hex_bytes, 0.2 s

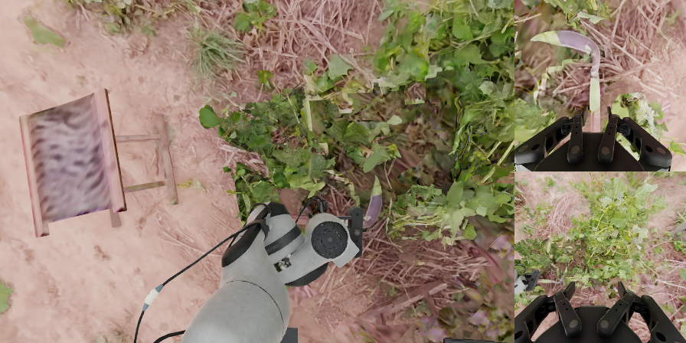R 496 513 -156, 3 88 47, 100 -4 2, 90. L 31 970 -152, -1 100 -8, -4 -8 -100, 45. Camera 1033, -16 99 0, 99 16 0

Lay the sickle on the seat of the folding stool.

80080080080080080000081F7F48A57E7805807816
